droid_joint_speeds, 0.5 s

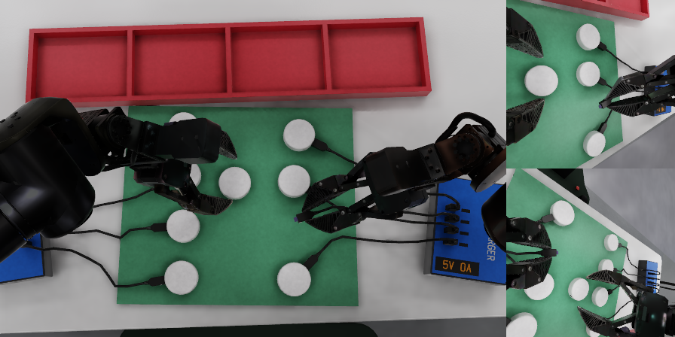R joints -46 -43 63 -78 -17 -4 68, 406 -88 51, -22 70 -67, 95 30 0, 12. L joints -57 36 -76 -81 19 20 -53, 461 32 23, -5 -61 -79, -100 9 -1, 63. Camera 298 4 842, 21 -1 -98, 1 -100 1

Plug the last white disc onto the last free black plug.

[0.00, 0.00, 0.00, 0.00, 0.00, 0.00, 0.00, 1.00, 0.29, 0.12, 0.30, -0.50, 0.28, 0.69, 0.65, 0.32]
